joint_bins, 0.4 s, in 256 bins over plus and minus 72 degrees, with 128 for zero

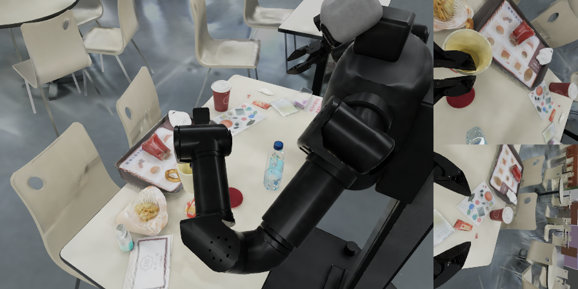R joints 4 -7 -48 -130 32 47 93, 374 -453 233, 76 29 -58, 36 -93 1, 92. L joints -28 52 -30 -130 57 77 -6, 402 125 156, 31 -47 -83, -82 -57 2, 9. Camera -26 755 967, 38 -62 -69, -86 -52 0

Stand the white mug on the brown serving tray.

128 128 128 128 128 128 128 255 99 111 101 168 103 115 105 0
